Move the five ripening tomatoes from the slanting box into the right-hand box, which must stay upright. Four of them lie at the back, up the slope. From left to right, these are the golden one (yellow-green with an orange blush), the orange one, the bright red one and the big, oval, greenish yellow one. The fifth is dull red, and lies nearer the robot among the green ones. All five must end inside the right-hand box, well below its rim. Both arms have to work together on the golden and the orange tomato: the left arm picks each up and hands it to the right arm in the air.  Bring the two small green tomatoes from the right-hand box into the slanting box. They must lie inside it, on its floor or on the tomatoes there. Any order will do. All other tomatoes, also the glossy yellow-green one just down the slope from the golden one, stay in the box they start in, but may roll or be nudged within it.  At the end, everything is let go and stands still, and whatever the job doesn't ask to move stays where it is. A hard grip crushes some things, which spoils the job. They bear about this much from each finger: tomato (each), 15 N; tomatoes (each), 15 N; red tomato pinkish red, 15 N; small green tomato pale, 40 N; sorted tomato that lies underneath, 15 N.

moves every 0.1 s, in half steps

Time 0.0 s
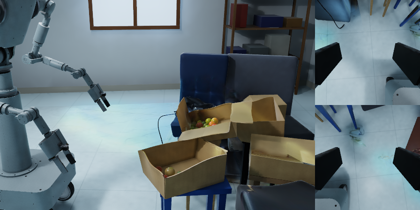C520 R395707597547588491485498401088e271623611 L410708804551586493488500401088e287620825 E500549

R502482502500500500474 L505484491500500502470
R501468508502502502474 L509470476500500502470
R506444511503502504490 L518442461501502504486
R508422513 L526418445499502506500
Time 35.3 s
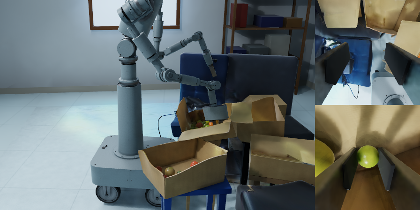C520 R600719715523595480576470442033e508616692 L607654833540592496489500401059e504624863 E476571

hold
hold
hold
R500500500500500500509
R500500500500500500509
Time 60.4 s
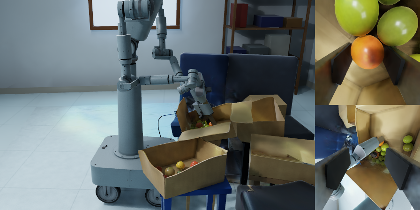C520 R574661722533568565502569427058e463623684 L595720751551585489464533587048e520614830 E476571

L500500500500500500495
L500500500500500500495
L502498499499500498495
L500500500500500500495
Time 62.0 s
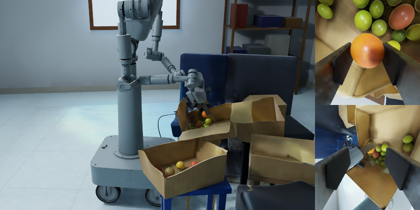C520 R574661722533568565502569427058e463623684 L583701754551585489464533587047e505621840 E476571

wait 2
L499492494493496508500
L497484486484492516500
L496472472468488529500
L495460462458484539500
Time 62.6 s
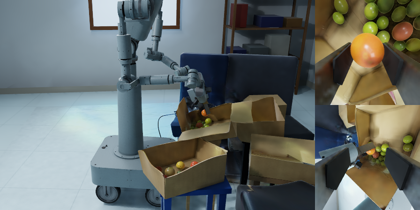C520 R574661722533568565502569427058e463623684 L581698750540590480454538580047e504621840 E476571

L496454459452480545500
L495448455448478547500e547502536
L496448456448476547500e559502549
L497448458450480546500
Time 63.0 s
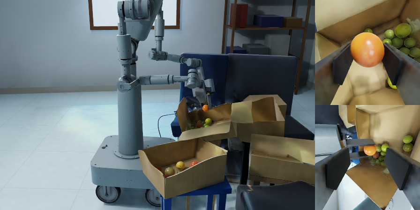C520 R574661722533568565502569427058e463623684 L580685739511583445425543551047e512621846 E476571

L501450461452480545500
L498454460454480541500e528498530
L500462468462484535500e532500537
L500472479472490527500
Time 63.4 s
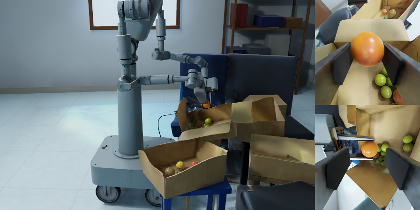C520 R574661722533568565502569427058e463623684 L579677731499565424410532529047e516621851 E476571

L499480487480492518500
L501488490488494511500e516500521
L499494494494496506500e518498520
hold
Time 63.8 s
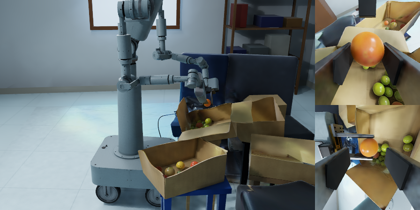C520 R574661722533568565502569427058e463623685 L579674728497556417406526522047e519621854 E476571

hold
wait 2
R507512508
R511524517
R513534527499500503500
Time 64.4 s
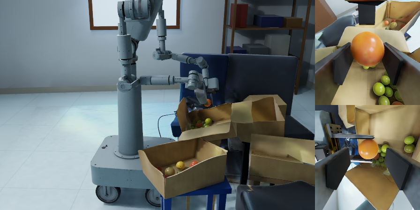C520 R576665724533568565502568427058e464623686 L579674728497556417406526522047e519621854 E476571

R518540536
R517534534
R514528529
R509520520
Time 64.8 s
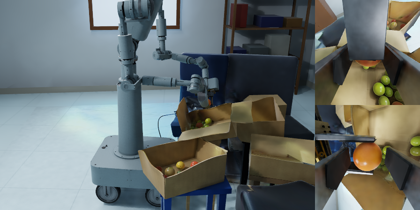C520 R579671730533569565502568427058e467623689 L579674728497556417406526522047e519621854 E476571

R506514515
R504506507
hold
hold
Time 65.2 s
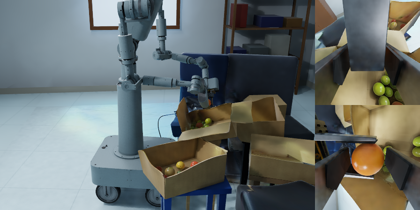C520 R580673732533569565502568427058e467623690 L579674728497556417406526521047e519621854 E476571

hold
R501500502500502500495
R501502502500502500495
R498502501500500500495
R500500500500500500495
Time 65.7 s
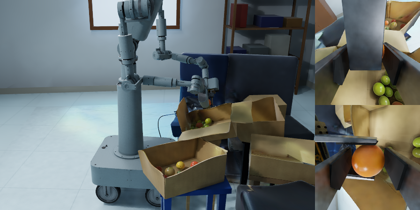C520 R580673732533569565502568427051e467623690 L579674728497556417406526521047e519621854 E476571

R500500500500500500495
R500500500500500500495
R500500500500500500495
R500500500500500500495
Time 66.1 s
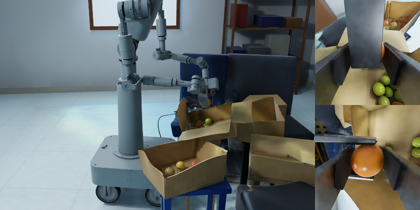C520 R580673732533569565502568427046e467623690 L579674728497556417406527521047e519621854 E476571

hold
hold
R501500502500500500508 L500502500500502500514
L500500500500500500509
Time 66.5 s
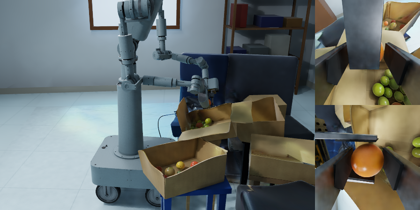C520 R580673732533569565502568427046e467623690 L579674728496556417406526522057e519621854 E476571

hold
hold
hold
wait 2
L500496509
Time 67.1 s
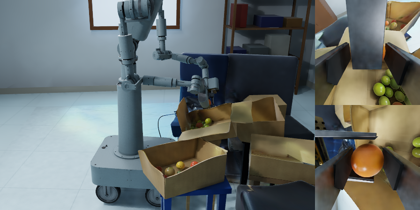C520 R580673732533569565502568427046e467623690 L579673728497555417406527521056e519621855 E476571

L503490517
R494486485 L504482528e511502537
R486472471 L503480537e510502547
R477494442494502501500 L506480556502494503500
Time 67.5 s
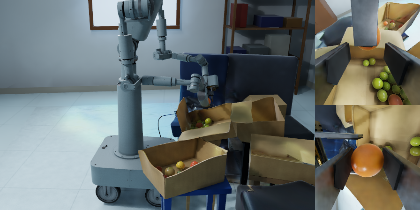C520 R578670728533569564502568426046e466623688 L580669735497555417406526520056e518621861 E476571

R470520416489504504500 L511474569503488505500
R466540398484506509500 L513480564504476507500
R463556388483508510500 L513490557507464512500
R463560383483508510500 L509494554509454516500
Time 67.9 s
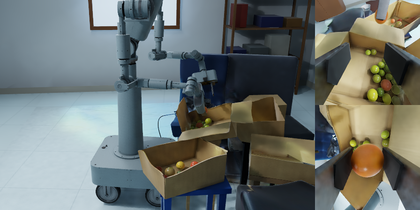C520 R571679706532578555494559420046e460623679 L584665749511560421402518500056e508624867 E476571

R461560389483508510500 L509496550510450517500
R462560386481508511500 L509496552511450519500e415504470
R460560387481506511500 L509496554511448519500e424500467
R463558383483508510500 L513494561510446517500
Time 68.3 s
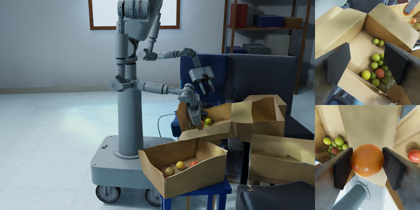C520 R563692682528586542486547413046e456622669 L587664762532569435408506462056e490625860 E476571

R461560384483508510500 L515492565510446517500
R463560388481506511500 L516492566511446519500e462492464
R461560389481508511500 L514492566509446520500e485494476
R462564391479508512500 L516494571510450517500
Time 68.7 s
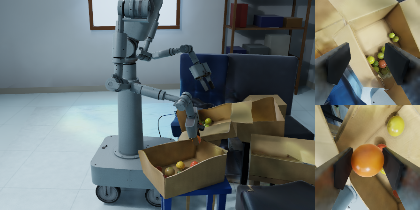C520 R555705657523593527477532408046e454621661 L591663777544579457431499428056e481623850 E476571

R464568394477508513500 L520490569510448517500
R474584412481508511500 L517492568511448519500e514494463
R482598430484508509500 L517490564510450517500e534500483
R495596466488506507500 L520490557510458513500
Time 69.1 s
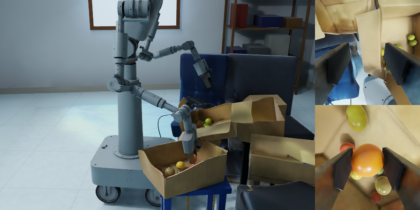C520 R549724639517598512469517406046e457621658 L593662792544588480463498407056e483621842 E476571

R506590499490504506500 L516492546508464510500
R509572509495502503500 L511492537505470509500e538504502
R511552508 L509494532505474509500e548510524
R506538506 L512496525505482504500
